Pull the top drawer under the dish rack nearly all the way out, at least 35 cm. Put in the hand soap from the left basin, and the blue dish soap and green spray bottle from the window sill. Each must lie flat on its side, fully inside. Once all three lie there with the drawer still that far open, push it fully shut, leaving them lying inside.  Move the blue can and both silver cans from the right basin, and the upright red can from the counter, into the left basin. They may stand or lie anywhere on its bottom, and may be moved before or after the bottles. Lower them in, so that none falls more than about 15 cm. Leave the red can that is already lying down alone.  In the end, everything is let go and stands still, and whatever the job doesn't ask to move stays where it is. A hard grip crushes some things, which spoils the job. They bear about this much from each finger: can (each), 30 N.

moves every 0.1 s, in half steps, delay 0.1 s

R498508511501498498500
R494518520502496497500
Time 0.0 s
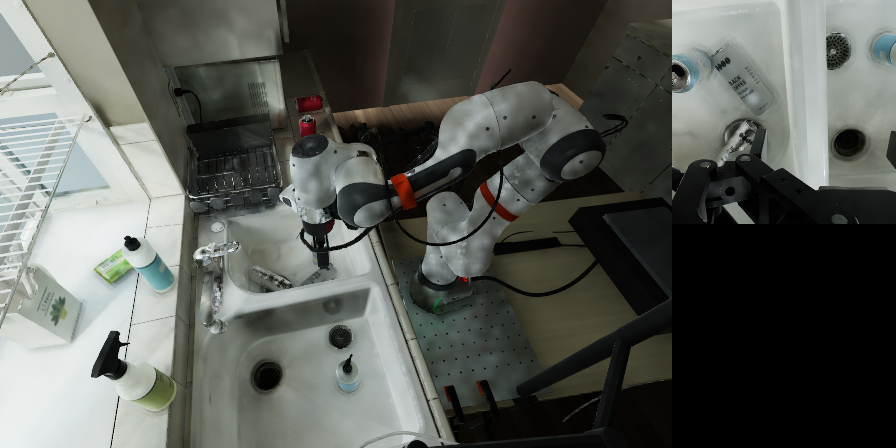C551 R491686376504600498511497401088e606601394

R487544549503490492500
R480566578504484491500
R470592607506478487500
R468608625508474484500
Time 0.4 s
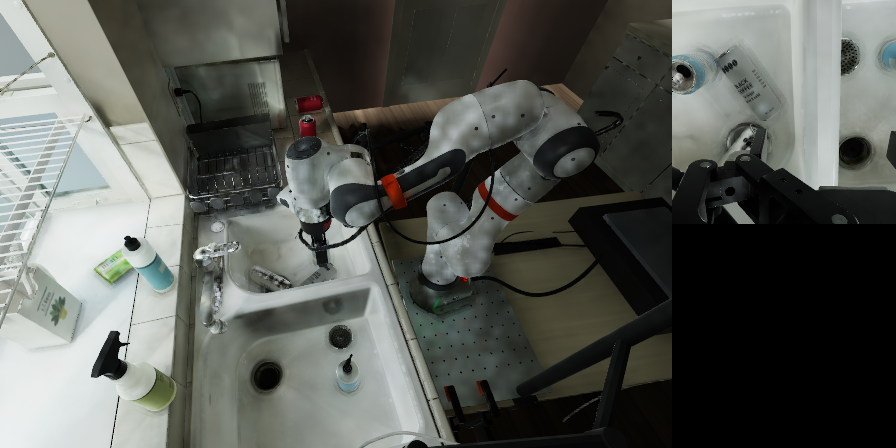C551 R489691381508600498516497401088e601600394

R468618632509470482500
R468622632510468481500
R471622632509468482500
R469620631509466482500
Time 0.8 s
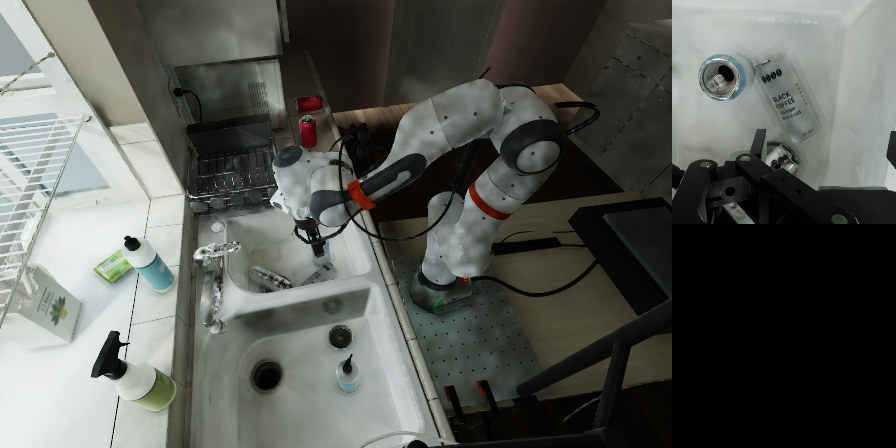C551 R486708400516599503529499404088e587597394

R469608623511468483500
R469598616510470485500
R474574591508476488500
R478552569506482492500
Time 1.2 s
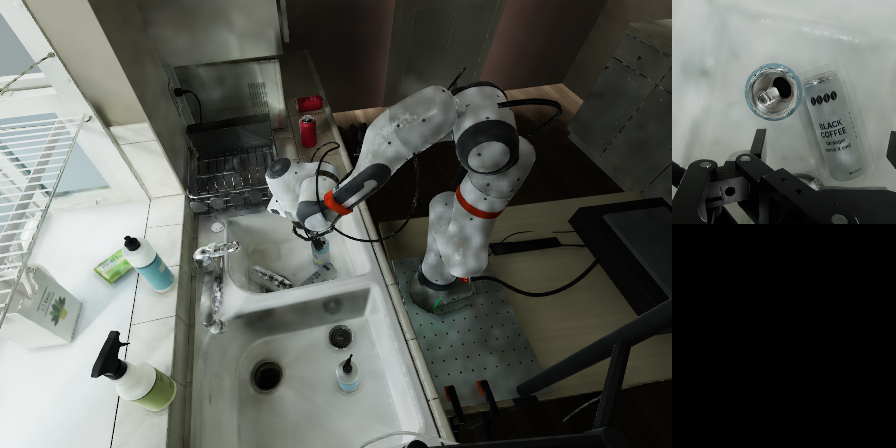C551 R483725416522597510542499409088e570597394

R483526544506488494500
R486508529504492498500
R488498518503494499500
R492494516
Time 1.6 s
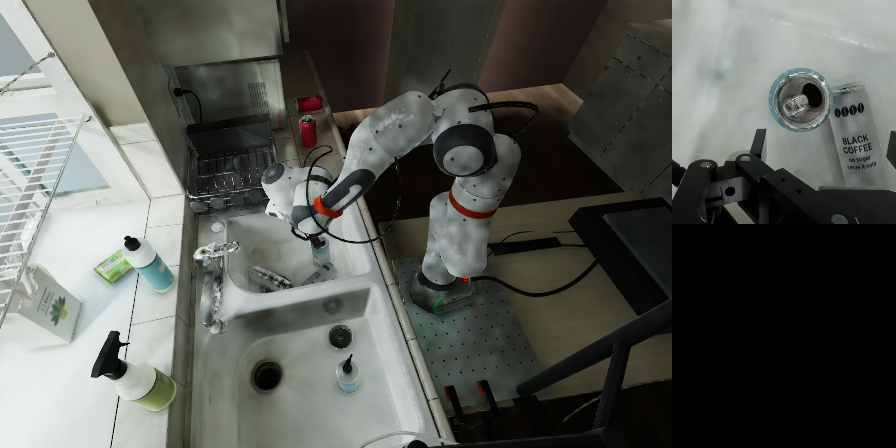C551 R481731422525596512546499411088e562599394

R496494514
R496496514
R497496512
R499498509
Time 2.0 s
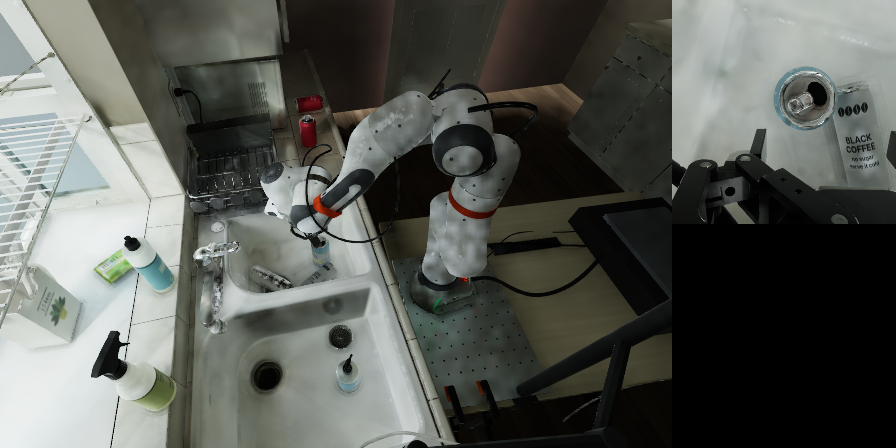C551 R481730423525596513547500412088e561599394

R499498504
hold
hold
hold
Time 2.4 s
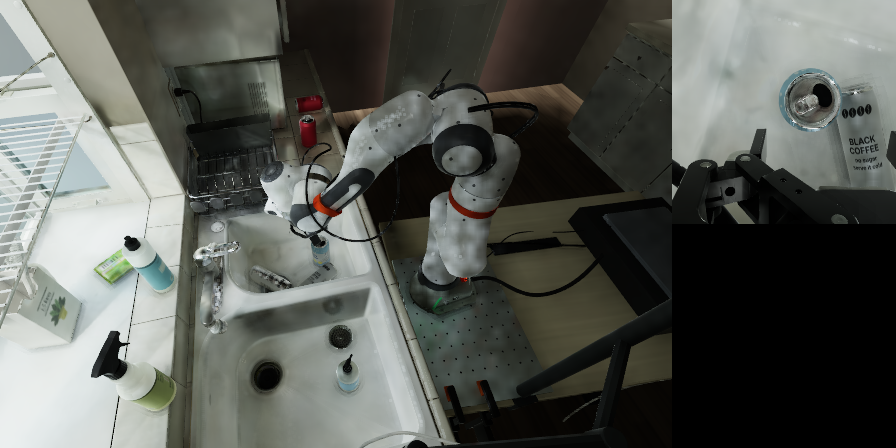C551 R481730424525596514548500412088e561599394

R504518501
R509536504
R516566508
R524590511
R530602513
R530602513
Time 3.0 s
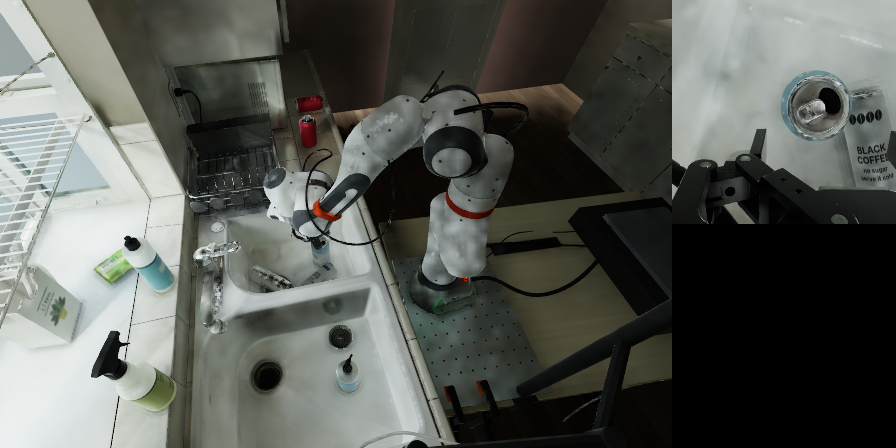C551 R482740425525596514548500412088e555601394

R527588510
R523574508
R520554506
R517542504
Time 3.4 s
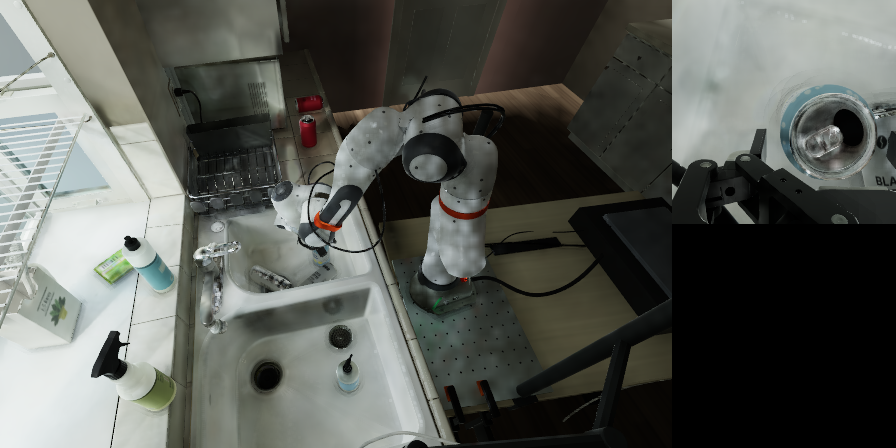C551 R485753427526596514548500412088e548604395

R513524502
R510512499
R508504498501502503478
R508500498501502503478
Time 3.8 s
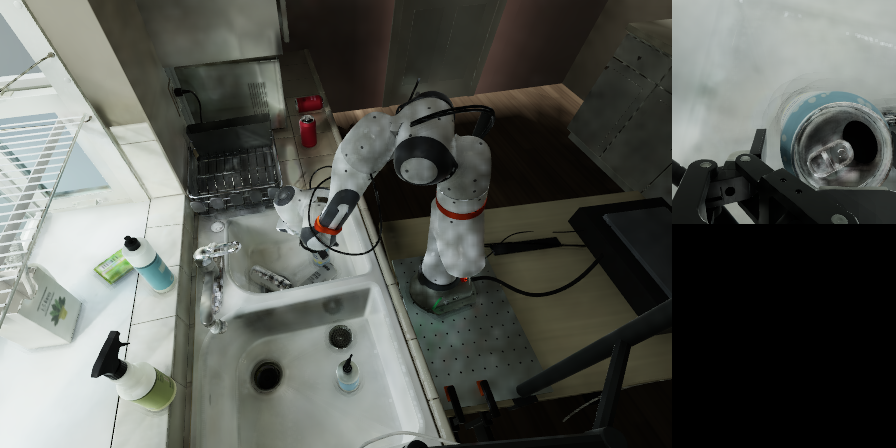C551 R486756427526596514548500412086e545605395

R508500498501502503481
R508498498499502502491
R505484496
R503472495
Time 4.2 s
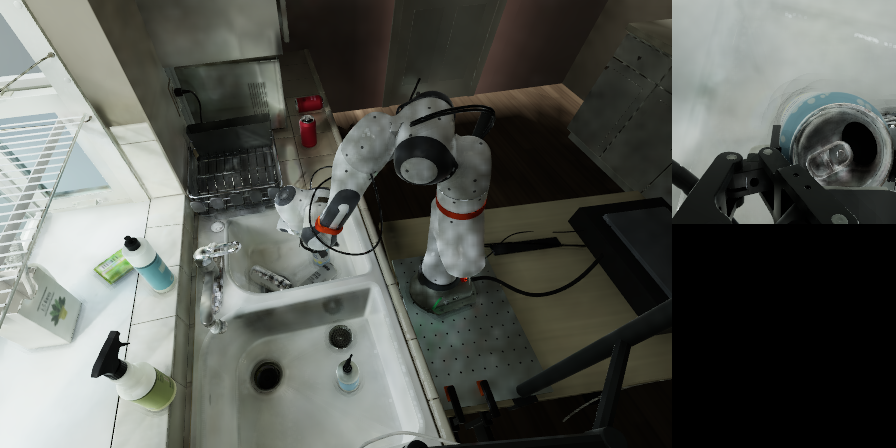C551 R486756428525596514548500412066e546605395

R498448492
R497426491
R498420489
R498422489
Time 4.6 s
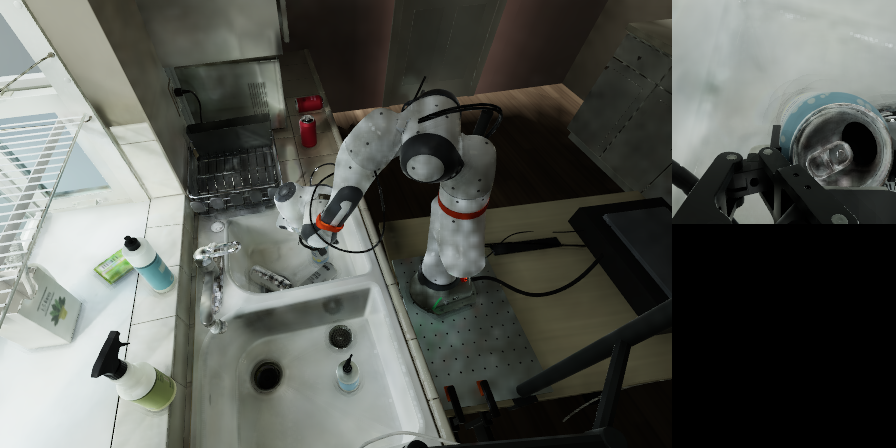C551 R485750427524596514547501412066e550603395

R499444490
R501464491
R504480491
R504486491
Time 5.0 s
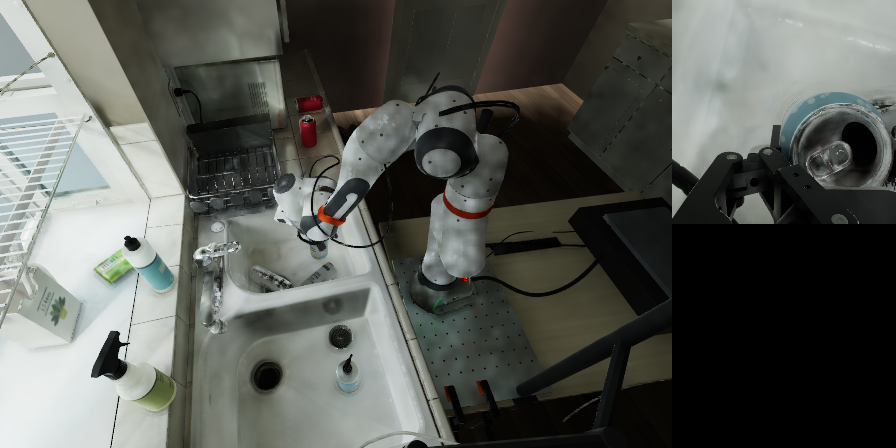C551 R485744427523596513547501412066e555601395

R504488491
R500488493
R496488495
R497492498
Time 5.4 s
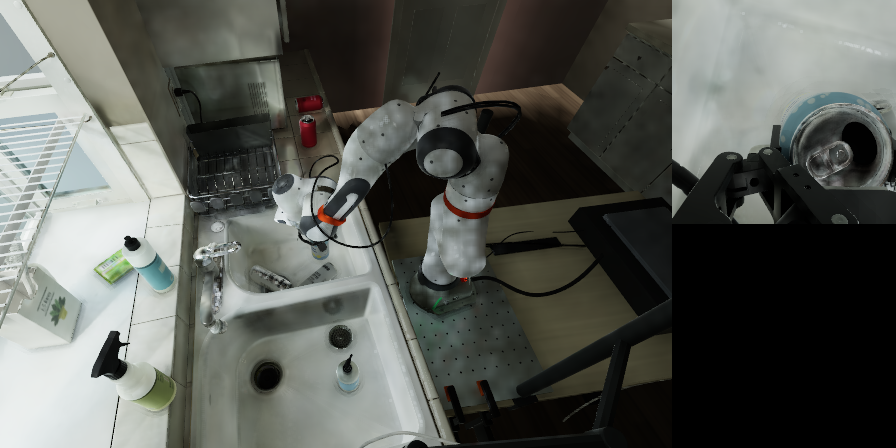C551 R486743426525596513548500412066e555601395

R497496501
hold
hold
hold
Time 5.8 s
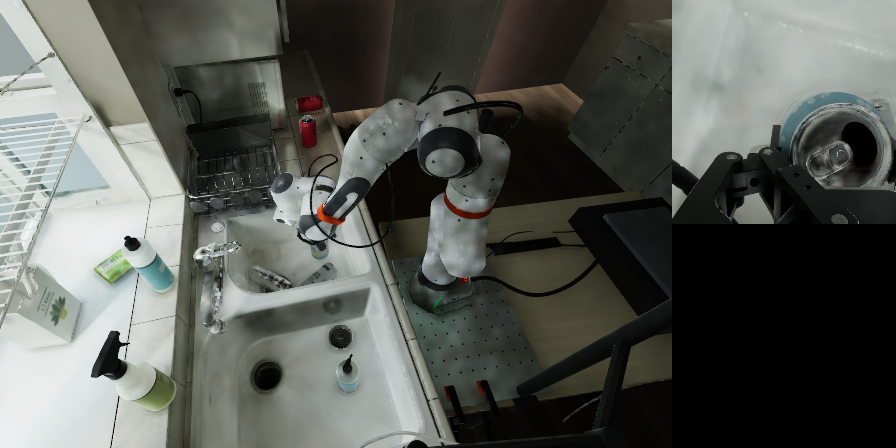C551 R485743426525596513548500412066e556601395

R497490493
R494478484
R486444460
R479414441
R471380416501500503500
R468360403
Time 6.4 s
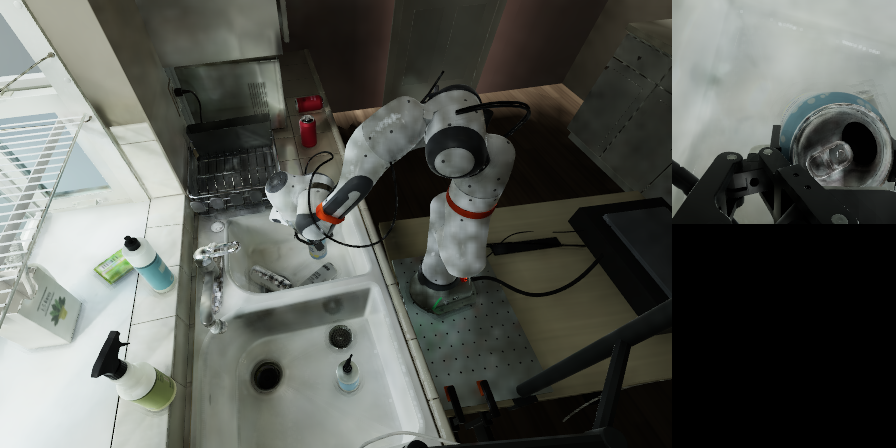C551 R483735421526595515548500412066e560600394

R468350393498502506500
R468350388497504505500
R472364379495504504500
R474378373493502503500
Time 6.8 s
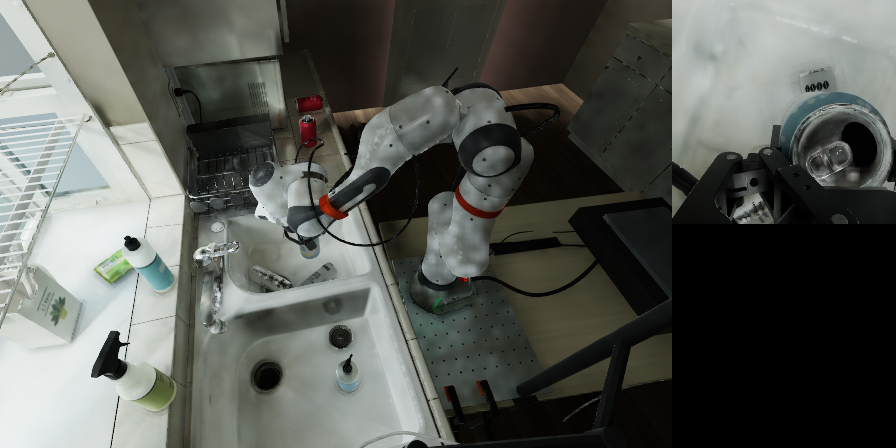C551 R478712407524596517549503413066e571597392

R481410354492502502500
R486438340491500503500
R494466324489500502500
R500484315490500501500
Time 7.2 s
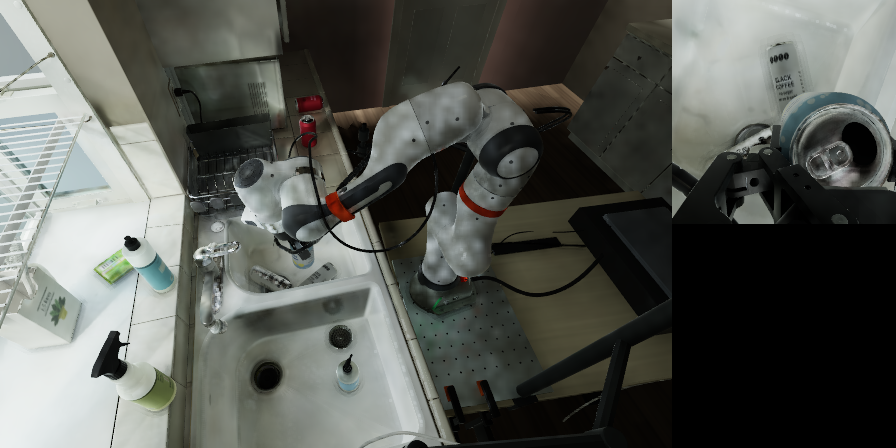C551 R476696386521596516549503413066e576597390

R503506320490500501500
R502524329491500499500
R501570357491502496500
R497610381493504496500
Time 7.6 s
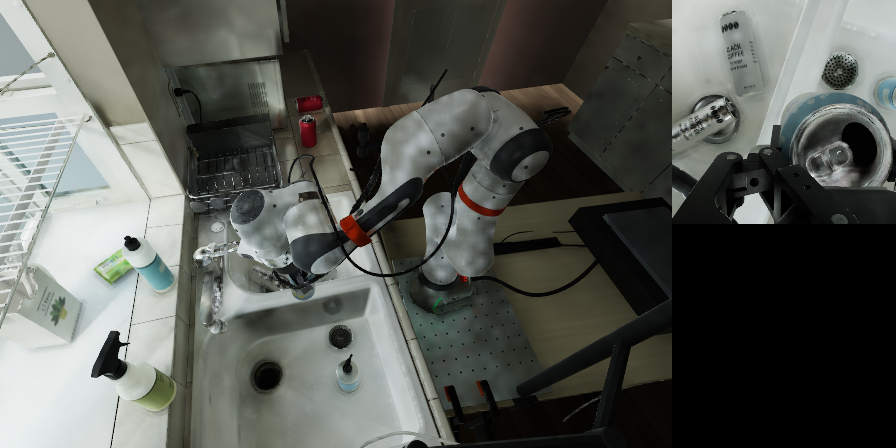C551 R478694360519597515551503414066e575597387

R491654408494504494500
R495686425494506494500
R498702434497506493500
R503706437496506495500
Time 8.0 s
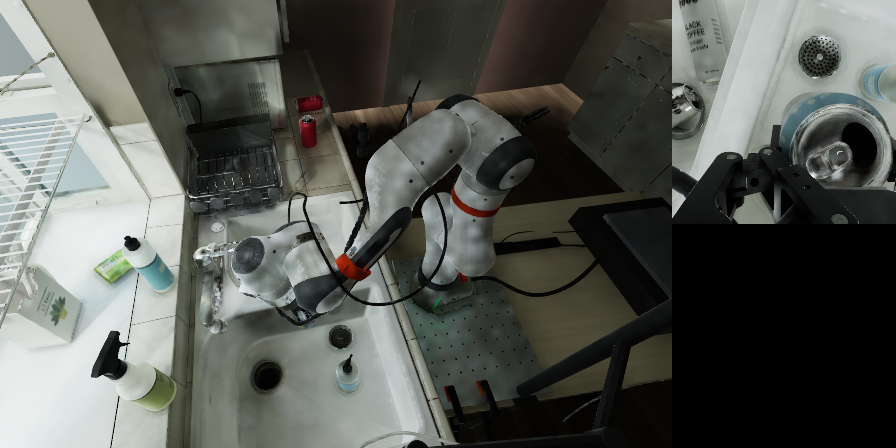C551 R479713347521596515551502414066e565599382

R504698443496506495500
R503692449498506496500
R501678462
R498668474
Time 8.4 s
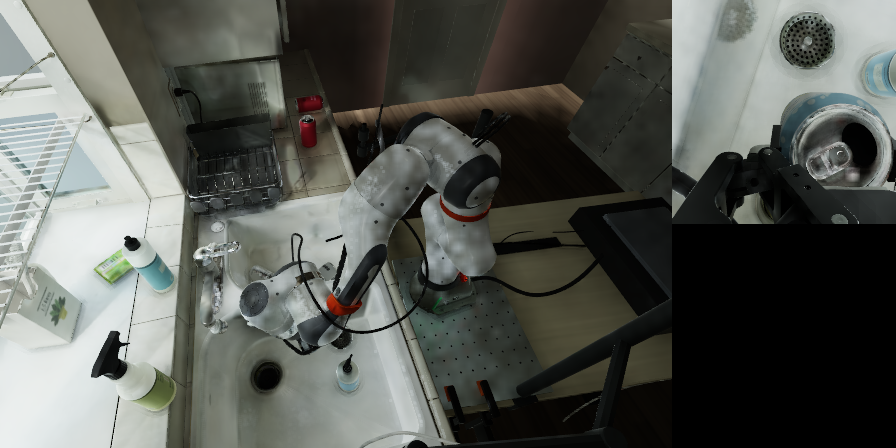C551 R480740340525596515550501413066e549604376

R494650484
R491634492
R490608493
R486588496
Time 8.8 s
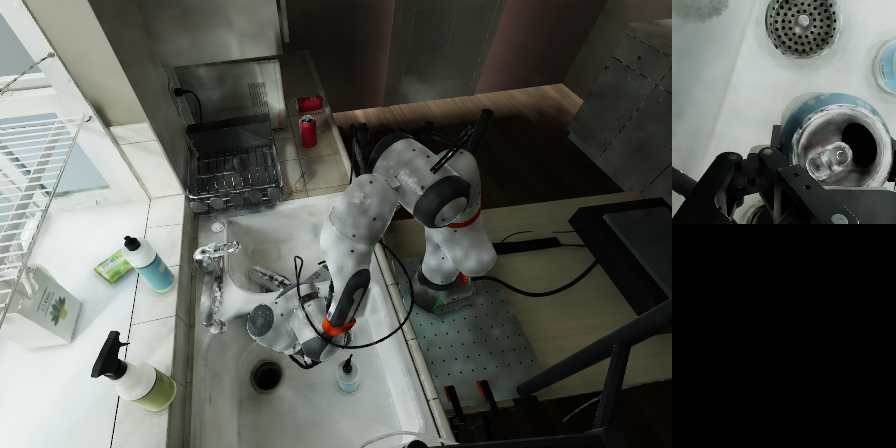C551 R481760338526596514549500413066e537611371

R485566497
R487550498
R487536498
R488528500
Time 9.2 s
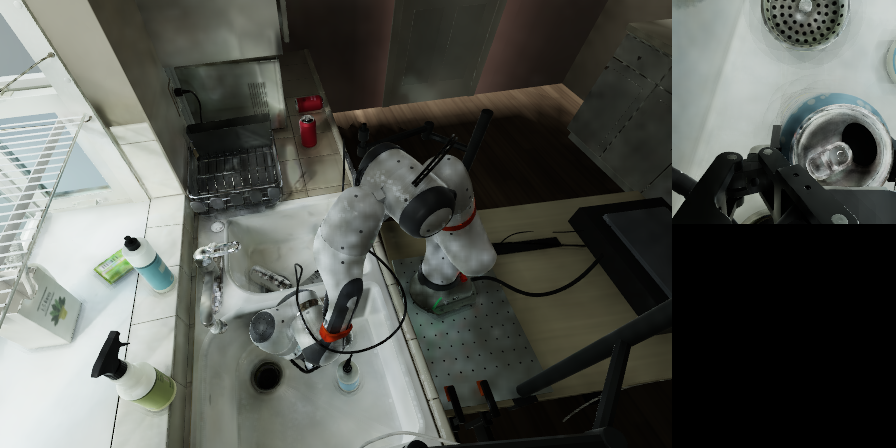C551 R481767338526595514549500413066e532615369

R490522501
R490522501
R492522502
R492522502
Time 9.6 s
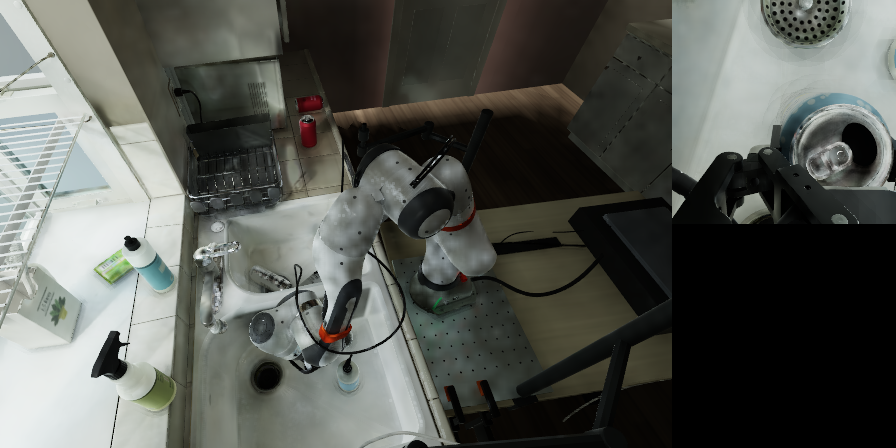C551 R480768338526596514549500413066e532616369

R494520501
R497514501
R498508499
hold
